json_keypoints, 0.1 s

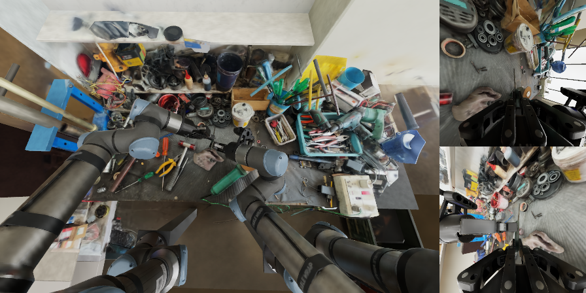R 474 20 168, 36 68 -64, -5 -67 -74, 11. L 515 30 169, -5 -74 -67, -5 -67 74, 11. Camera 290 -16 786, 28 1 -96, 2 -100 0
{"right": {"points": [431.5, -61.0, 245.1, 475.3, 30.5, 179.1, 473.6, 9.8, 156.5]}, "left": {"points": [521.9, 118.4, 249.4, 514.6, 19.3, 180.4, 516.2, 40.0, 157.4]}}

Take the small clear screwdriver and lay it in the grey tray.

{"right": {"points": [431.4, -61.1, 244.9, 475.0, 26.9, 175.2, 473.9, 13.4, 160.4]}, "left": {"points": [521.9, 118.4, 249.3, 514.9, 21.8, 177.6, 516.0, 37.2, 160.3]}}
